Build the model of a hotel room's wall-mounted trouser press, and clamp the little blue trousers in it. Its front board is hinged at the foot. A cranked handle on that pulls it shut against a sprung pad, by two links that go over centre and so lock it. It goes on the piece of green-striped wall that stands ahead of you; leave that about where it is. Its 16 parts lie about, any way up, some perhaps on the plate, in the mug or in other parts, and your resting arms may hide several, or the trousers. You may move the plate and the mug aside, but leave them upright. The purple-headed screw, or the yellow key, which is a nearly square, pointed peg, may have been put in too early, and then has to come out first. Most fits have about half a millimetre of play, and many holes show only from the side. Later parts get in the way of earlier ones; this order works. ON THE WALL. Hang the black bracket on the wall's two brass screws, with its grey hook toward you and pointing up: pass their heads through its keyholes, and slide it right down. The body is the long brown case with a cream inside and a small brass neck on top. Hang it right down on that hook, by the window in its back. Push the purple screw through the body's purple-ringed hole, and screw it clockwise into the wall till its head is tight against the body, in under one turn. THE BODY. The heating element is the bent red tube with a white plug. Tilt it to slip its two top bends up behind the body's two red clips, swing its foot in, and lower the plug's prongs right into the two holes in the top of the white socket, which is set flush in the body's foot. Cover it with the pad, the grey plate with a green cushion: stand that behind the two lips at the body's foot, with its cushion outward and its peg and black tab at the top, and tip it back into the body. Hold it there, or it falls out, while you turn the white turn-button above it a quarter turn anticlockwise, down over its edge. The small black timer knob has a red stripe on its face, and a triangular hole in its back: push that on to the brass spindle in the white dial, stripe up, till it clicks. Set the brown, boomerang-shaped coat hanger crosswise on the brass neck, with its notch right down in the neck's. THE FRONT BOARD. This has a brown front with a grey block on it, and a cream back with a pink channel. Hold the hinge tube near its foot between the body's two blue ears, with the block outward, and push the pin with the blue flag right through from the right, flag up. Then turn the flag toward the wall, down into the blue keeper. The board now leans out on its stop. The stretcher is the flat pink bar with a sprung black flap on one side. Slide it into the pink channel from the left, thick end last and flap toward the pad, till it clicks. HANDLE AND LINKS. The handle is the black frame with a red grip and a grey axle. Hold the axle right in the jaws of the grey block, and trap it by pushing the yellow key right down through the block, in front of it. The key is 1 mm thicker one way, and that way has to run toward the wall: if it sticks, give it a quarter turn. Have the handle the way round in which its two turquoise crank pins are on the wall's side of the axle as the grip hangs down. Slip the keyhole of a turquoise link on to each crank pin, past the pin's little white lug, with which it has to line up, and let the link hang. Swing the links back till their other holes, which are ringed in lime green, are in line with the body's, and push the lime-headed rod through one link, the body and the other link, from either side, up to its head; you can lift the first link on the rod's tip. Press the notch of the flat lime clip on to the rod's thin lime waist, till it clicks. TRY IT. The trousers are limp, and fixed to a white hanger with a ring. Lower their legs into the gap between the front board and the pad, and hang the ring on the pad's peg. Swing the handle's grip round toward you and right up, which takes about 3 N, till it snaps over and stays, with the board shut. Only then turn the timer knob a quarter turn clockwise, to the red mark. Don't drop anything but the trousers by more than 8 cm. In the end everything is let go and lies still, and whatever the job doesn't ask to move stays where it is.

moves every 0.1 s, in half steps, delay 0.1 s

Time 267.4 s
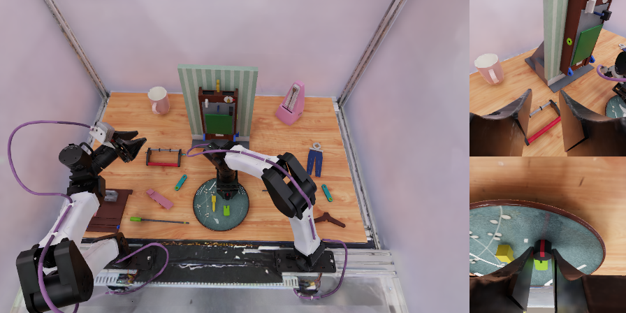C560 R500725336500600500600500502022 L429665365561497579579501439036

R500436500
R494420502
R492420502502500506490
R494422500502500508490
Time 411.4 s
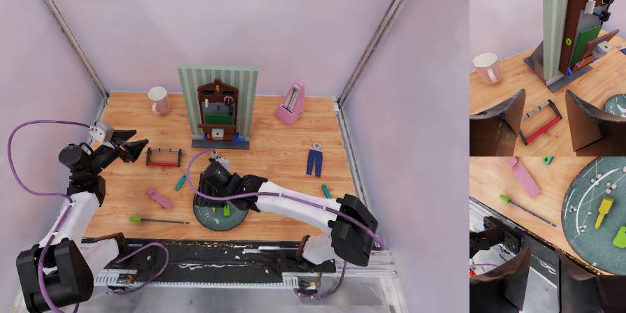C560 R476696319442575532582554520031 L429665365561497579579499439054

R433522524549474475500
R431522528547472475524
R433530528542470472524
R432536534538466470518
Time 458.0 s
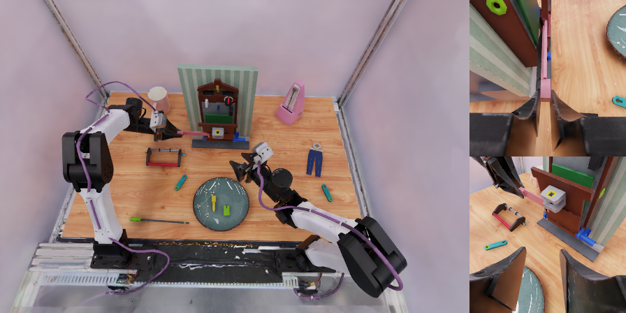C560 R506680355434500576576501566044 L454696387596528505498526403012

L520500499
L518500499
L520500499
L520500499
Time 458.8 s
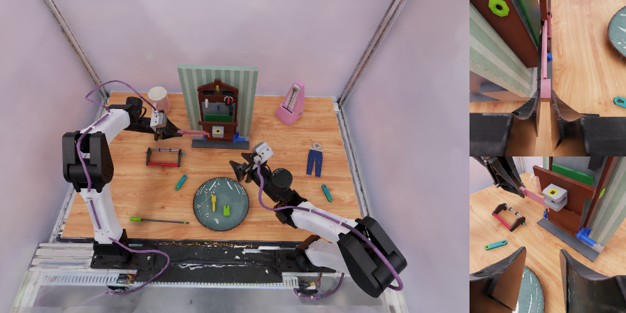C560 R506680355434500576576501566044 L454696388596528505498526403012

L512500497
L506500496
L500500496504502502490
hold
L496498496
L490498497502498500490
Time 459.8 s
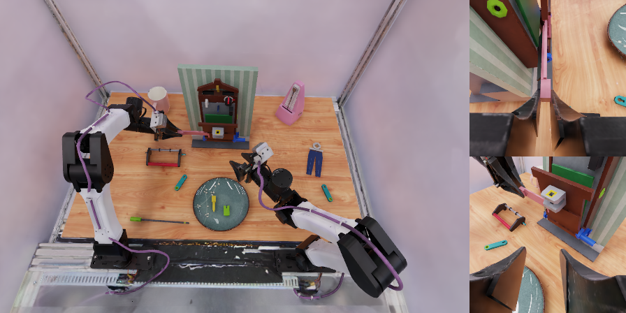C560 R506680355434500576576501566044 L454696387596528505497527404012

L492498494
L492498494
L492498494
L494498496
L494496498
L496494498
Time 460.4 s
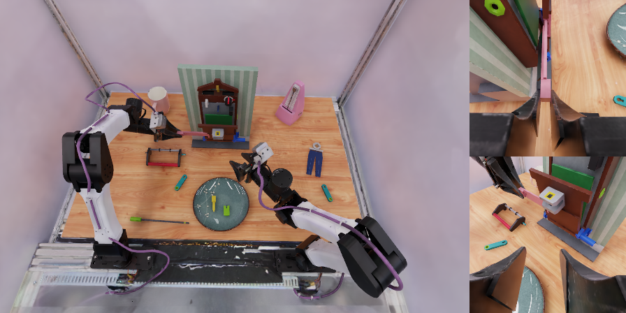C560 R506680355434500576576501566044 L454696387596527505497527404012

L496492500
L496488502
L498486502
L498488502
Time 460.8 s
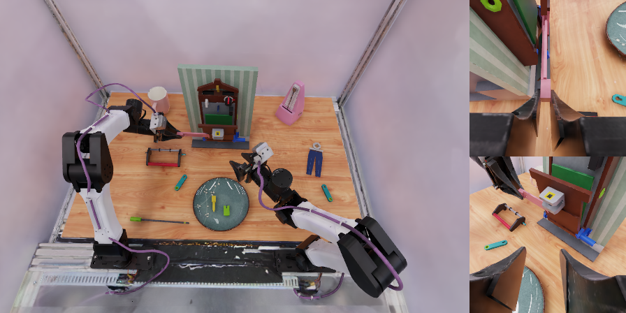C560 R506680355434500576576501566044 L454697386596528505497527404012

L500490502
L500494502
hold
hold
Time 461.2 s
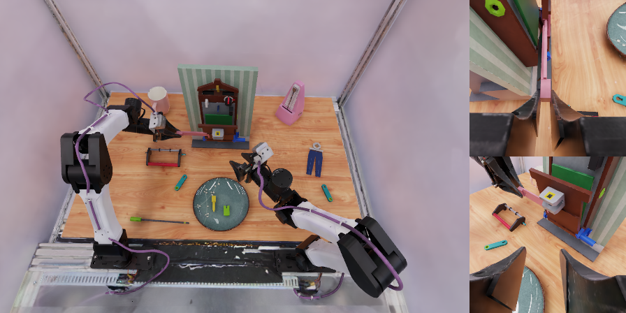C560 R506680355434500576576501566044 L454696387596528506498528404012

hold
L506500502
L512500501500502500490
L514500501
L518500501
L518500501
L520500501498504500490
L522502499
L526502499
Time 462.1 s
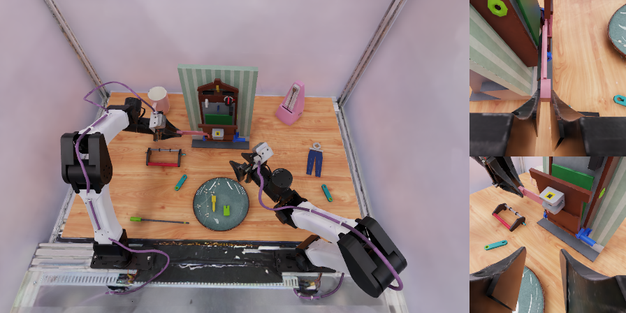C560 R506680355434500576576501566044 L454695387596528506498528404012

L522502501
L520502501
L520502501
L516502501
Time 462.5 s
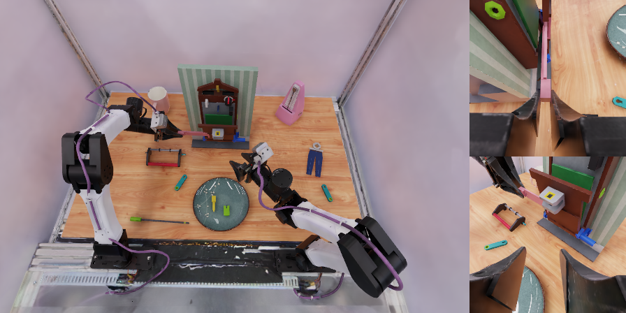C560 R506680355434500576576501566044 L455695387596528505497527404012

L514502503
L514502503
L512502503
L508502504
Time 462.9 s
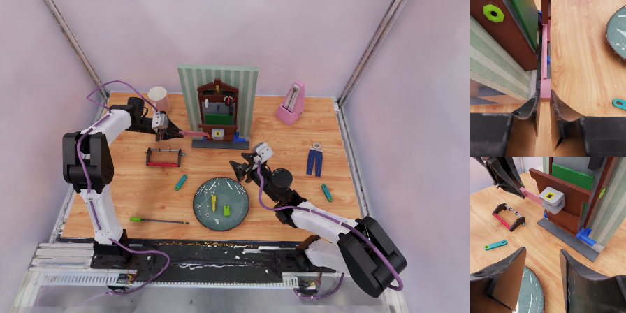C560 R506680355434500576576501566044 L456695387596528504496527404012

L504502502
L502504502
L502504502
L502504502
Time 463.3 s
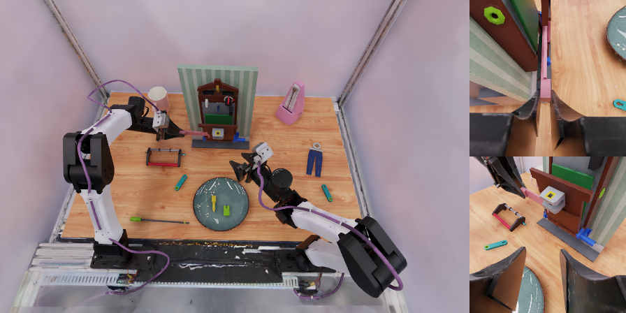C560 R506680355434500576576501566044 L457695387596529504496527404012

L502504502
L502504500
L502504500
L502504500
hold
L502504500
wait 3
L506502500
L512502499
L516502499
L518502497
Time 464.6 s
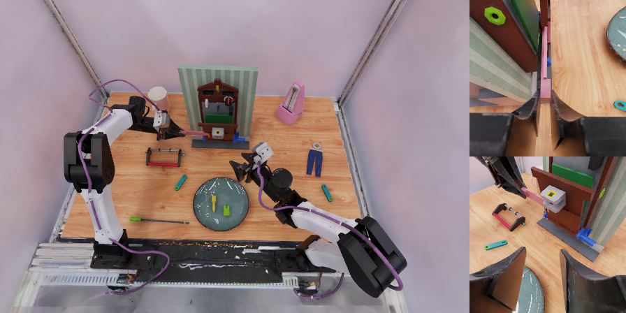C560 R506680355434500576576501566044 L457695387596528504496526404012

L520502497
L518502495
L518500495
L516500495
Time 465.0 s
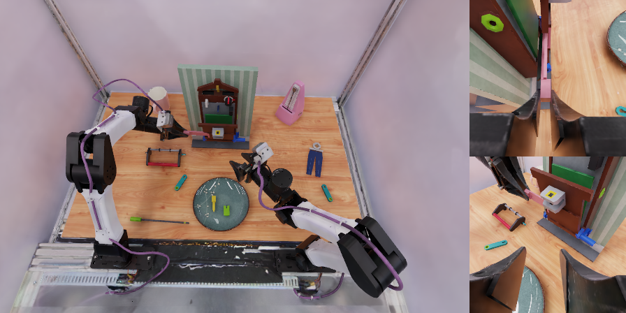C560 R506680355434500576576501566044 L460696387596527503496526404011

L516498495
L520496495504498504490
L526496495506500506490
L500500500500500500490
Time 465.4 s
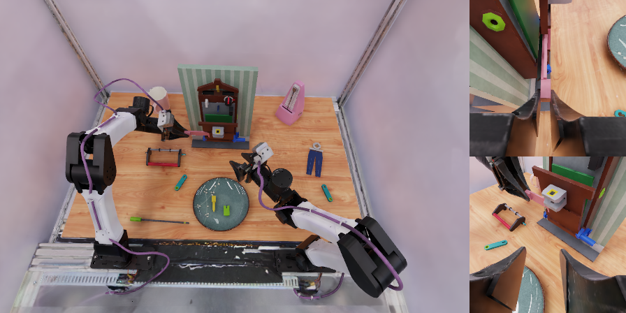C560 R506680355434500576576501566044 L461696387596526504498523403011

hold
hold
hold
hold
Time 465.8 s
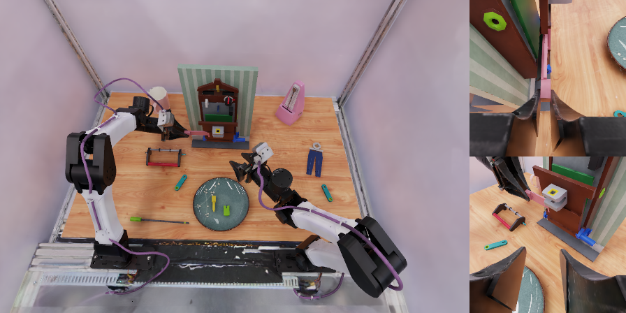C560 R506680355434500576576501566044 L461696387596526504498522403011

hold
L508500498
L514500497
L520500497
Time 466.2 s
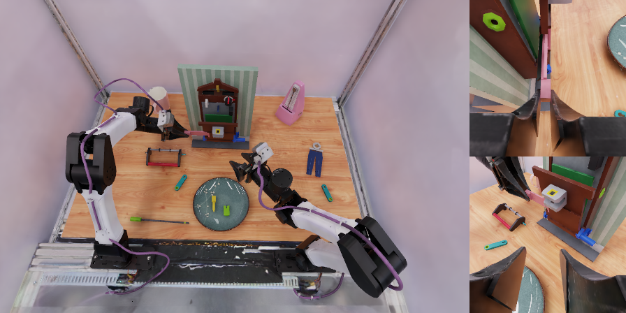C560 R506680355434500576576501566044 L461696387596526504498523403011

L520500497
L526500497
L500500500500500500490
hold
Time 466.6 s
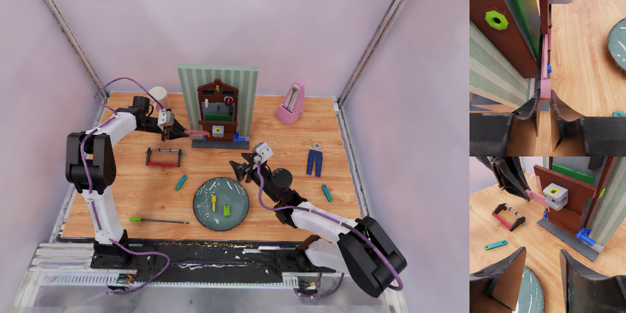C560 R506680355434500576576501566044 L461696388596526504499521402011

hold
hold
hold
hold
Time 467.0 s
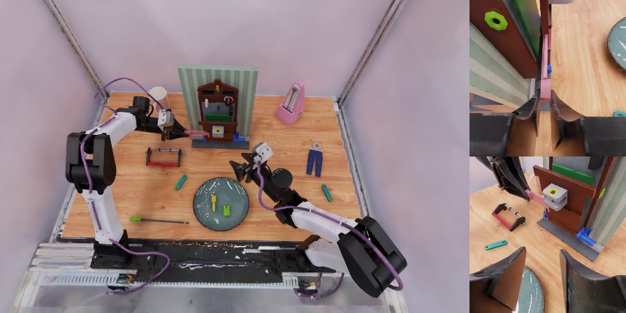C560 R506680355434500576576501566044 L461696387596526504498522402011

L508498496
L512494491502502500490
L515492487504504500490
L519490485506506500490
L523488481508508498490
L525488477508508498490
L525488479508508498490
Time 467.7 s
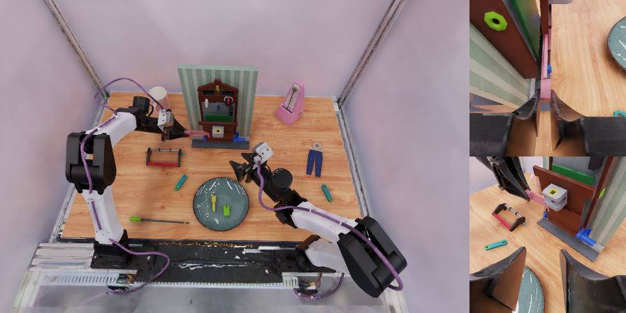C560 R506680355434500576576501566044 L461696387596526504498522402011

L525488479508508498490
L525488479506508498490
L525488479506508498490
L525488479506508498490
L525488479506508498490
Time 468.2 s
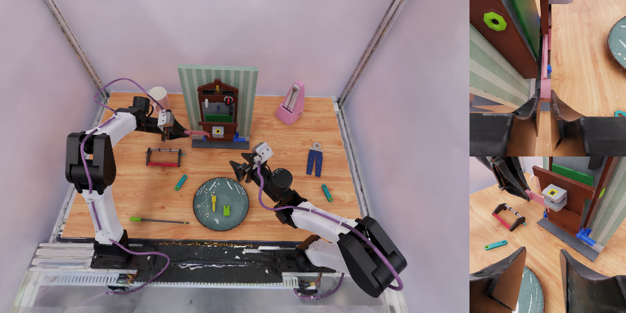C560 R506680355434500576576501566044 L461696387596526504498523403011

L525486479506508498490
L525488479506508498490
L530480472506508498490
L538474466506510496490
L538474466504510496490
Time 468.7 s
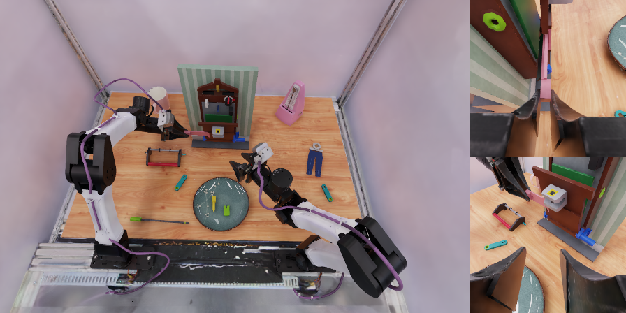C560 R506680355434500576576501566044 L461696387596526504498524403011

L536474468504510496490
L536476468502510496490
L536476468502510496490
L536476468502510494490
L536476468502510494490
L536476468502510494490
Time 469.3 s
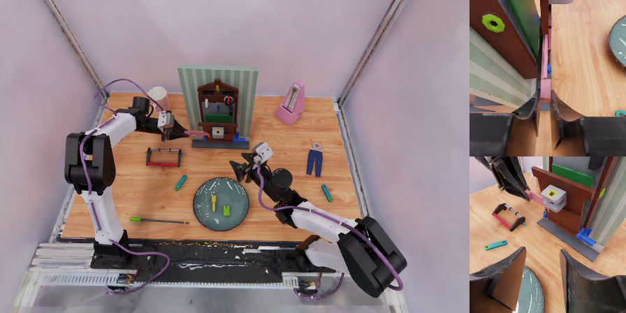C560 R506680355434500576576501566044 L461696387596526505498525403011

L536476468502510496490
L536476468502510496490
L540472464502512494490
L544470461502514494490
L548468457502514492490
L548468457500514492490
L548468459500514492490
L548468459500514492490
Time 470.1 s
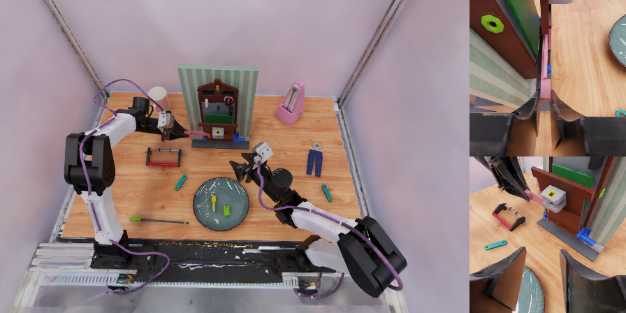C560 R506680355434500576576501566044 L461696387596526505498525403011

L548468459500514492490
L548468459500514492490
L548468459500514492490
L548468459500514492490
L548468459500514492490
L534472466500510494490
L522474471500506496490
L520476471500506496490
L513478475500504498490
L507480478500502500490
L501482480500500502490
L501482480
L497482482
L491484484500498504490
L487486489500496504490
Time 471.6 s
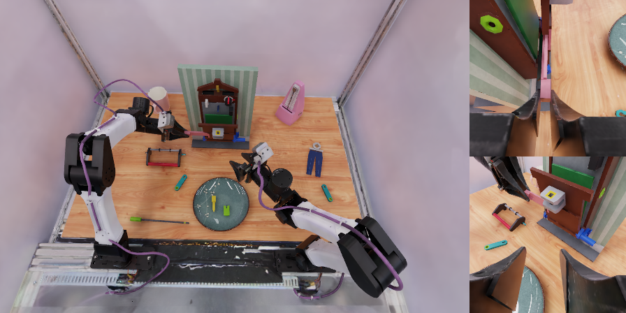C560 R506680355434500576576501566044 L461696387596527505497526403011

L481488491500494506490
L481488491498494506490
L481486491498494506490
L482486493498494506490
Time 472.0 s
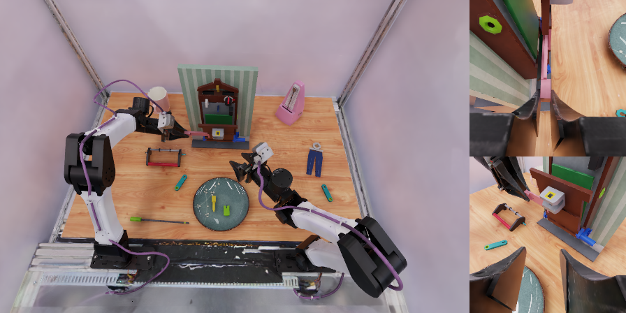C560 R506680355434500576576501566044 L461696387596527504497527404011

L482486493498494506490
L482486493498494506490
L482486493498494506490
L484486493498494504490
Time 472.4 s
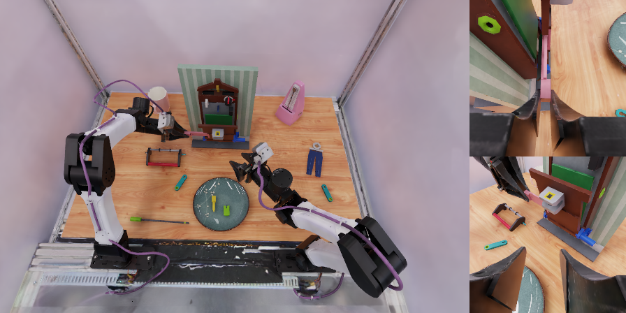C560 R506680355434500576576501566044 L461696386596527504497527404011

L488488493
L492492494
L496494496
L498494496
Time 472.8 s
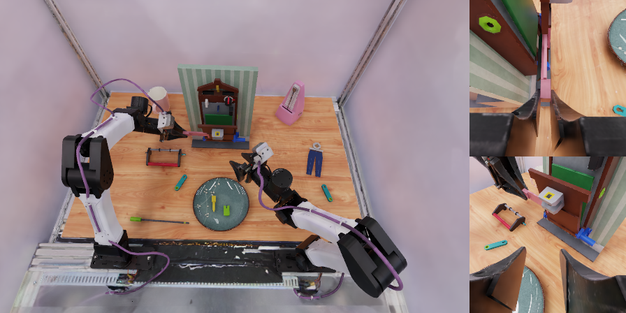C560 R506680355434500576576501566044 L460695386595531507498527404012

L500496498
L502496498
L502496498
L502494498
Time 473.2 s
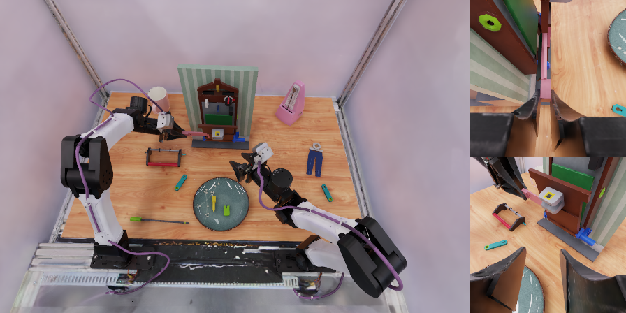C560 R506680355434500576576501566044 L459695386595531507498527404012

L502494498
L502494498
L502494498
L502496498
L502496498
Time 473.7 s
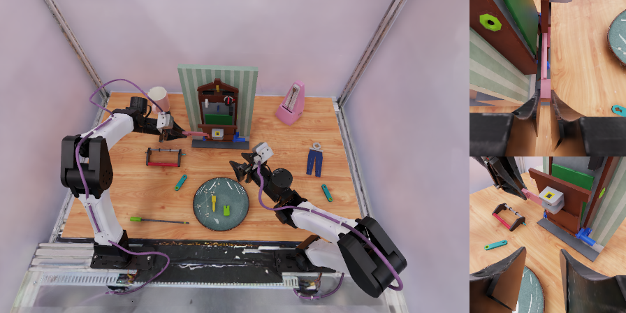C560 R506680355434500576576501566044 L459695386595530507499526404012

L502496498
hold
hold
hold
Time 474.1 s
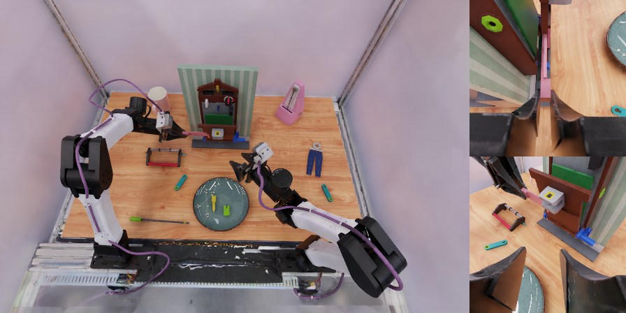C560 R506680355434500576576501566044 L459694386595529507499526403011

L518498495500504498490
L530498492500508496490
L531498490500508494490
L535498490500510492490
L543498488500512492490
L547496485502514492490
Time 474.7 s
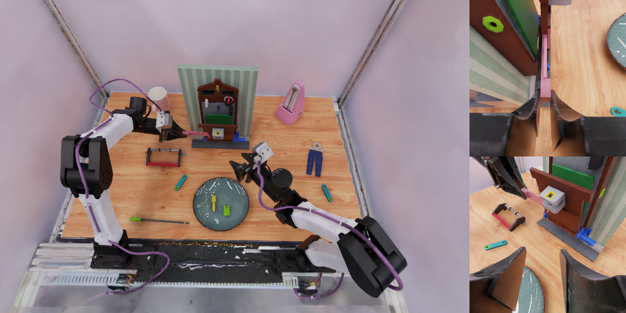C560 R506680355434500576576501566044 L459694386596528507499525403011

L547498485502514492490
L551496485501516490490
L557496483501518490490
L563496480501520488490
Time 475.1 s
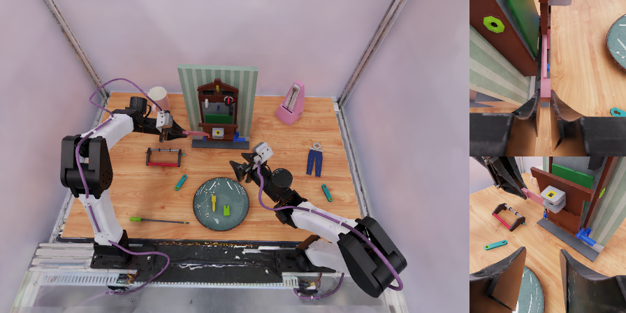C560 R506680355434500576576501566044 L460694386596528507500525403011

L567496480503522488490
L569496480503522486490
L567496480501522488490
L567496480501522488490
L567496480503522488490
L567496480503522488490
L567496480503522488490
L567496480503522488490
L567496480503522488490
L567496480503522488490
L549500487503518490490
L536506494504514492490
L534506494504514492490
L524508501504510494490
L516512505502508496490
L508514508502506498490
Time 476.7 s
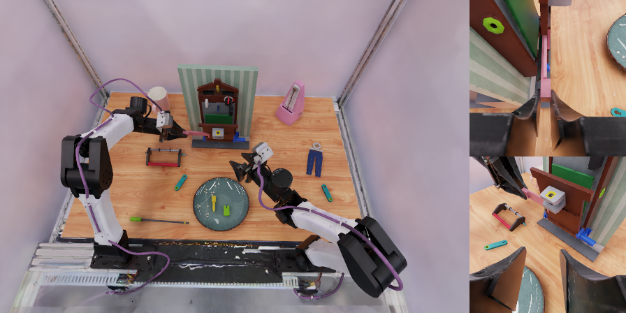C560 R506680355434500576576501566044 L460694386596528507499525403011

L508514508502506498490
L505516510
L503518510500504500490
L499520512
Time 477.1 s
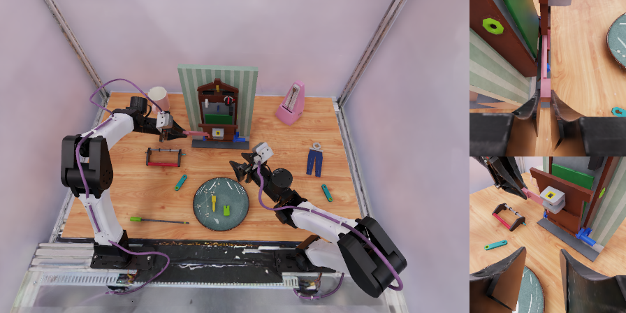C560 R506680355434500576576501566044 L460694386596528506498526403011

L495522514500500502490
L489522517
L489524517
L489524517
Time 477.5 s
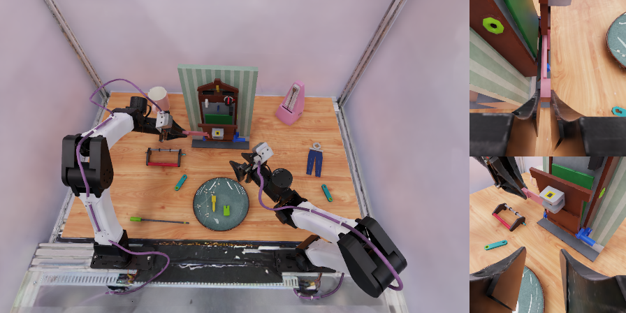C560 R506680355434500576576501566044 L459694386596528506498526404011

L491524515
L491522517
L491522517
L491522517
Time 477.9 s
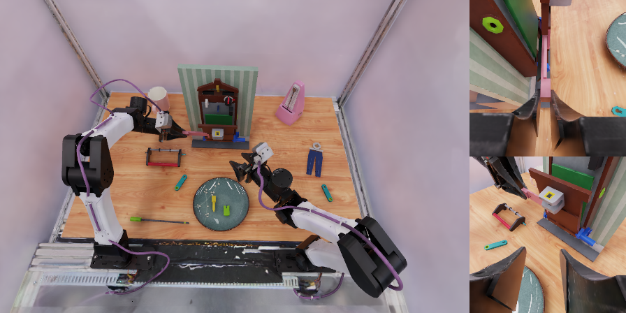C560 R506680355434500576576501566044 L459694386596527505498526403011

L491522515
L495520512502498506490
L499518510504498508490
L498518508505498510490
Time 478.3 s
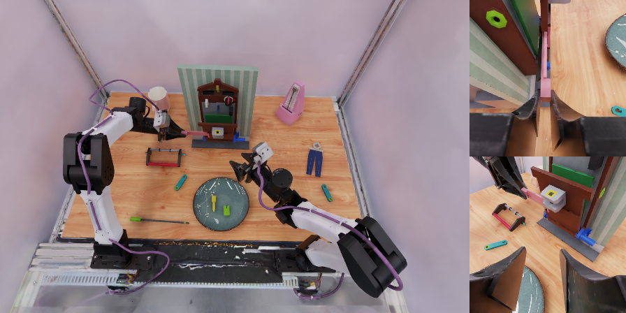C560 R506680355434500576576501566044 L458695386597525505498524403012

L498518508505498510490
L498518508505498510490
L498516508503498510490
L498516508503498510490
L498516506502498508490
L498514506502498508490
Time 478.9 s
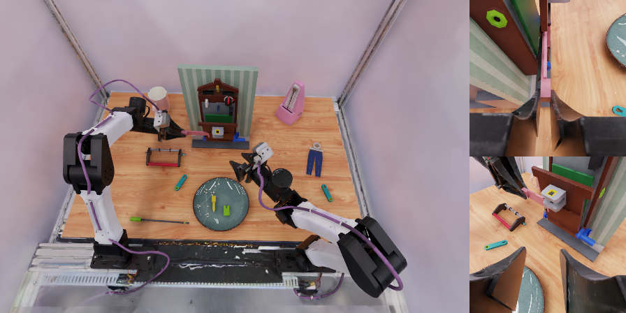C560 R506680355434500576576501566044 L458695387596526505498525403012

L498512504502498506490
L500510502
L500506502
L500506500
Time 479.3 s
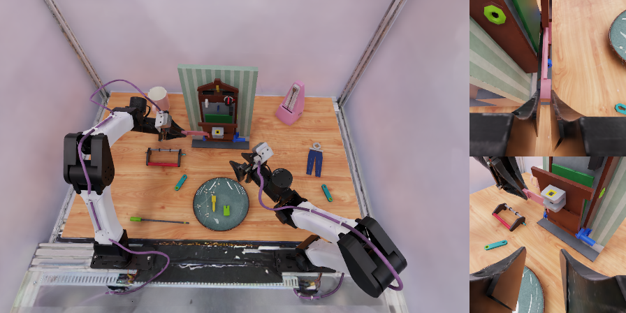C560 R506680355434500576576501566044 L458696387596528506498526403011

L500504500
hold
hold
hold
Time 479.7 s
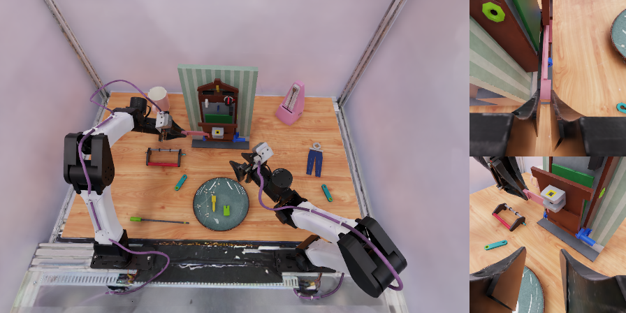C560 R506680355434500576576501566044 L458697388596529506498526404011

hold
L516492491498504496490
L527486484498508494490
L527486484498508494490
L531482480500510492490
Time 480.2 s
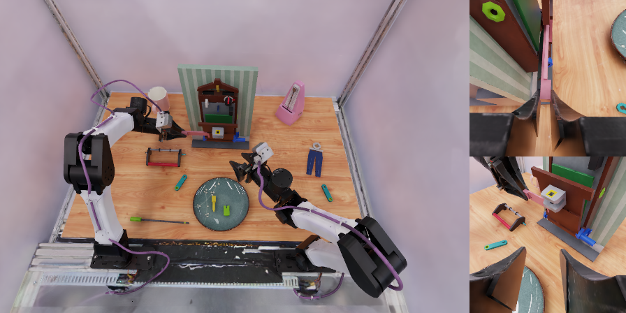C560 R506680355434500576576501566044 L458697388596529506498526403011

L539478478497512490490
L545476473497512488490
L545474473497512488490
L548472471499514488490
L552468469499516488490
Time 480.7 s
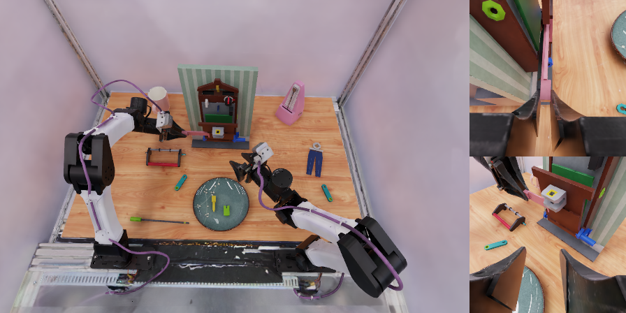C560 R506680355434500576576501566044 L458697388596529506499525403011

L558466467501518486490
L562462464501520486490
L566460462501520484490
L566460460501520484490
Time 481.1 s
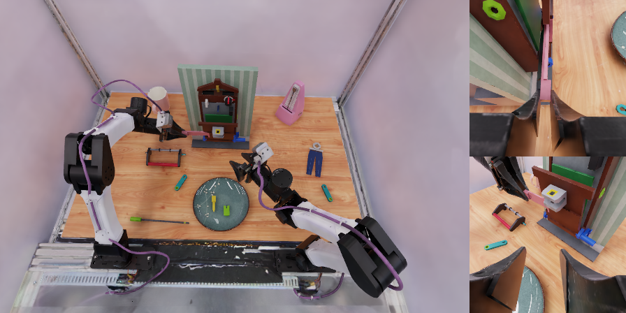C560 R506680355434500576576501566044 L459697388596528506499525403011

L566460462501520484490
L566460460501522484490
L564460460503522486490
L564460460503522486490
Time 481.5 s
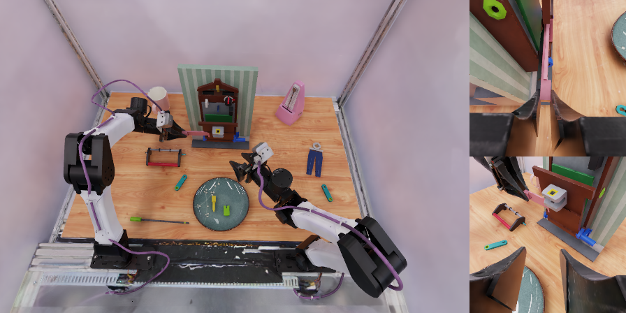C560 R506680355434500576576501566044 L459697388596528507500524403011

L564460460501522486490
L564460460503522486490
L564460460503522484490
L566460460501522484490
L548462467501518488490
L534464472503514490490
L532464472503514490490
L523466475502510492490
L515468477502508494490
L509468479500506496490
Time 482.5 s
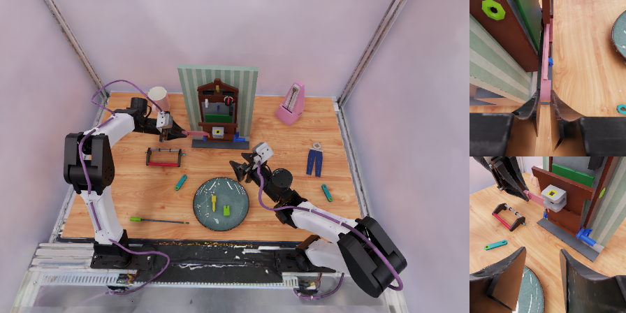C560 R506680355434500576576501566044 L459697388596528507499525403012

L509470479500506496490
L503470480498504496490
L497470482
L493472484496502498490
